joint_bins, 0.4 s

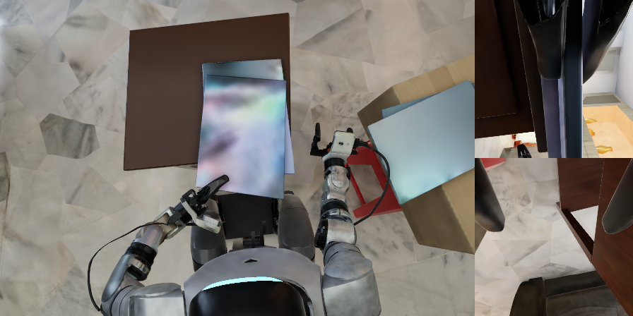R joints -16 -7 -22 68 7 -29 11, 311 -252 667, 89 -20 -42, 24 97 6, 78. L joints -1 40 -40 17 79 -25 47, 202 51 772, 54 -84 -1, 0 -1 100, 12. Camera 148 -16 1570, 13 3 -99, -12 -99 -5

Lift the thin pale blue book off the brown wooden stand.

128 128 128 128 128 128 128 255 136 141 135 100 117 127 111 0
